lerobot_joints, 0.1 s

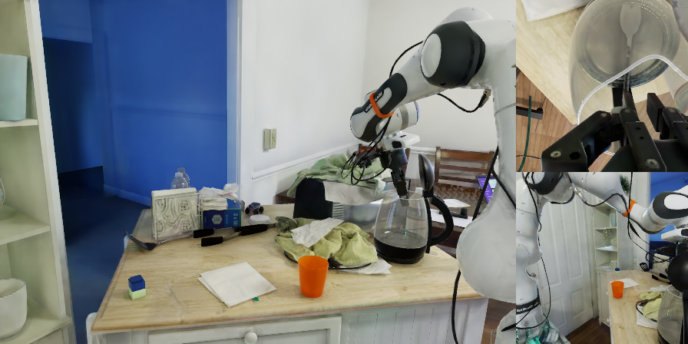R joints -53 22 -2 -97 -18 112 116, 307 -560 179, -31 -10 -95, 30 -95 0, 20. Camera 85 557 493, 56 -80 -22, -82 -57 2
{"j1.pos": -53.1, "j2.pos": 22.3, "j3.pos": -1.9, "j4.pos": -96.7, "j5.pos": -18.5, "j6.pos": 112.0, "j7.pos": 116.4, "grip.pos": 23}

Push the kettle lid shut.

{"j1.pos": -53.1, "j2.pos": 21.1, "j3.pos": -1.4, "j4.pos": -95.1, "j5.pos": -17.4, "j6.pos": 109.6, "j7.pos": 115.2, "grip.pos": 22}
